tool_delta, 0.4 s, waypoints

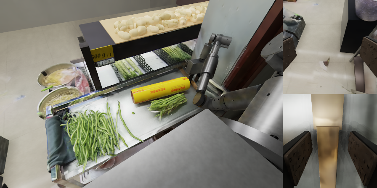R 353 635 684, -6 100 -2, 96 6 28, 42. L -606 676 52, -45 61 66, 84 2 55, 78. Base. Head -32 49. Camera 661, 0 75 66, 100 0 0

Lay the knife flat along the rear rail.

R498499505500500500498 L500500500 B500500500 E501500
